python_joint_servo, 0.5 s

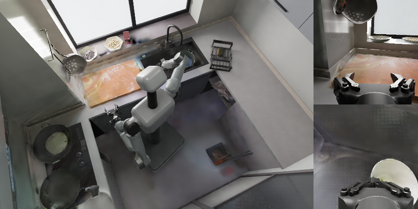R joints 13 26 -105 66 114 -5 17, 493 -639 -93, 43 -33 -84, -23 -94 25, 5. L joints 98 -74 -33 -130 -12 17 3, 415 194 173, 95 -19 -24, -19 -98 3, 89. Camera -395 335 1776, 28 -27 -92, -69 -72 0
right.servo_j([0.228, 0.457, -1.835, 1.151, 1.998, -0.082, 0.290])
right.gripper.move(0.005)
left.servo_j([1.708, -1.290, -0.577, -2.272, -0.212, 0.288, 0.047])
left.gripper.move(0.089)

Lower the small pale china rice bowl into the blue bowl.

right.servo_j([0.517, 0.229, -1.822, 1.384, 1.855, -0.304, 0.385])
right.gripper.move(0.000)
